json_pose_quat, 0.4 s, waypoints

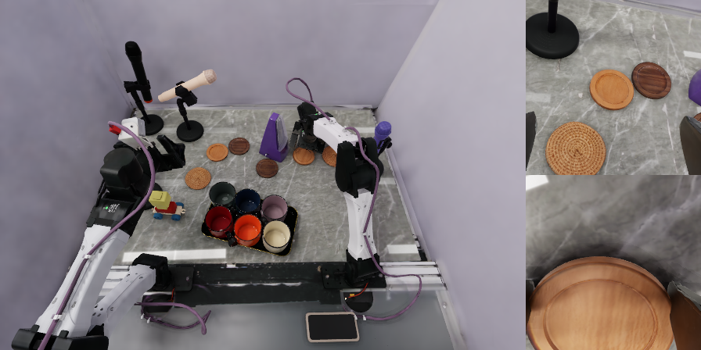R 505 -203 21, 41 -13 -90, -30 -95 0, 84. L 305 258 295, 98 -9 -18, -4 -96 27, 89. Camera -124 7 858, 51 -3 -86, -2 -100 2
{"right": {"position": [0.505, -0.203, 0.021], "rotation": [0.035, 0.964, -0.149, 0.217], "gripper": 0.084}, "left": {"position": [0.305, 0.258, 0.295], "rotation": [0.117, 0.763, 0.070, 0.631], "gripper": 0.089}}

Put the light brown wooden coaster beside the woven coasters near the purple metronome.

{"right": {"rotation": [0.036, 0.964, -0.148, 0.218], "gripper": 0.089}, "left": {"position": [0.309, 0.259, 0.288], "rotation": [0.113, 0.774, 0.092, 0.616]}}
